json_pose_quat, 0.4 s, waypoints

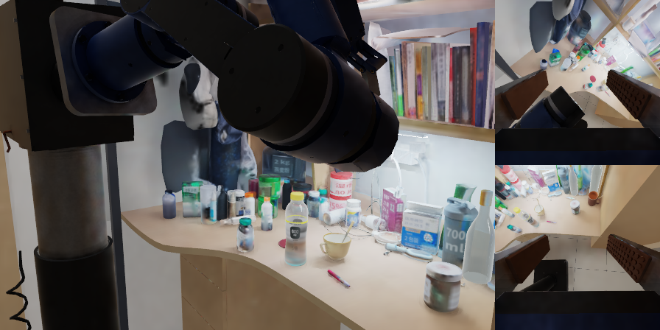R 293 -464 573, 54 4 -84, -2 -100 -6, 75. L 288 491 570, 74 -7 -67, 34 -82 45, 75. Base. Camera -286 -914 616, 61 76 -22, 78 -62 0
{"right": {"position": [0.293, -0.464, 0.573], "rotation": [0.028, -0.959, 0.019, -0.281], "gripper": 0.075}, "left": {"position": [0.288, 0.491, 0.570], "rotation": [0.149, 0.876, 0.256, 0.380], "gripper": 0.075}, "base": [0.000, 0.000, 0.000]}

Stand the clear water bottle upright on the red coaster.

{"right": {"rotation": [0.027, -0.959, 0.018, -0.280]}, "left": {"rotation": [0.149, 0.877, 0.256, 0.379]}, "base": [0.018, -0.008, 0.006]}
